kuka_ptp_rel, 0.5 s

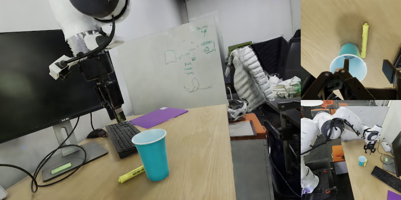R joints 16 37 -6 -91 1 121 144, 657 124 187, -10 -6 -99, 71 -71 -3, 60. Camera 419 544 294, 30 -94 -17, -94 -26 -22

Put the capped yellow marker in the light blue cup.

PTP_REL {A1 1.13, A2 8.46, A3 -0.98, A4 11.17, A5 0.10, A6 -5.21, A7 0.70}
GRIP(60.0)
